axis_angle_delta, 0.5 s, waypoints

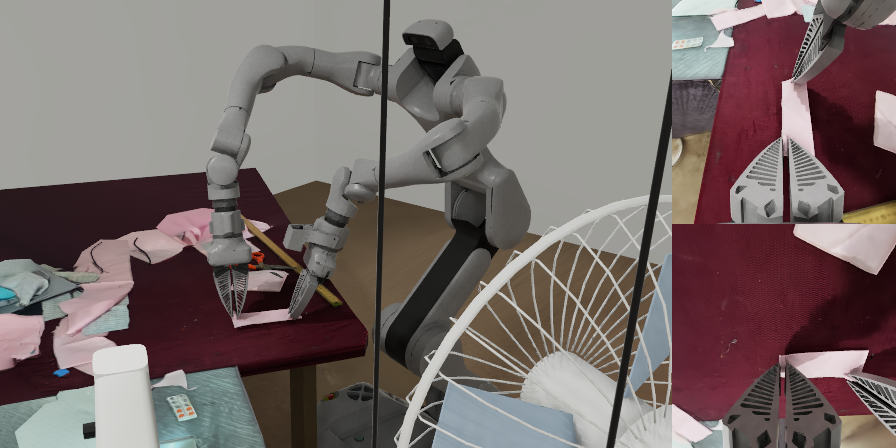R 559 -35 36, 8 25 -97, -95 33 0, 8. L 436 39 29, 39 -13 -91, -33 -95 0, 8. Base. Camera 1245 1400 828, -53 -78 -34, -83 56 0

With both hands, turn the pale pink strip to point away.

right position: 0.3 0.2 -0.8; rotation: -0.07 0.03 1.00 3.6; gripper: 0.3
left position: 0.1 -0.6 -0.3; rotation: -0.07 -0.13 0.99 3.4; gripper: 0.2
base: 0.0 0.0 0.0
